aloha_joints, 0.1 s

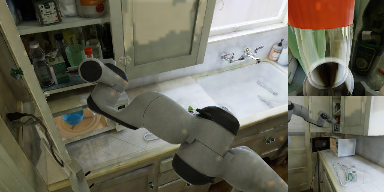R joints 75 40 -73 -91 -3 150 96, 740 203 462, 77 -36 -53, -43 -90 0, 42. Camera -38 544 1033, 57 -47 -67, -63 -77 0
[1.315, 0.698, -1.281, -1.582, -0.059, 2.621, 1.671, 0.54]

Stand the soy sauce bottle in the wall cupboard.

[1.171, 0.738, -1.190, -1.474, -0.020, 2.619, 1.635, 0.41]
